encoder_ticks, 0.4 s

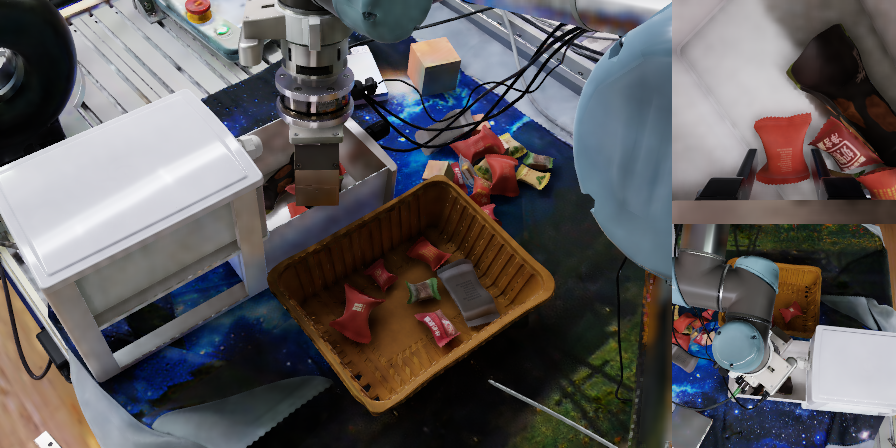R joints -9 -69 91 -102 -83 -60, 560 60 31, -17 14 -98, 75 -62 -22, 44. Camera 123 411 724, 46 -40 -79, -65 -76 1
1941,1263,3088,886,1103,1360,44

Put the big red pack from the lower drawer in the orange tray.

1942,1265,3085,889,1102,1362,33
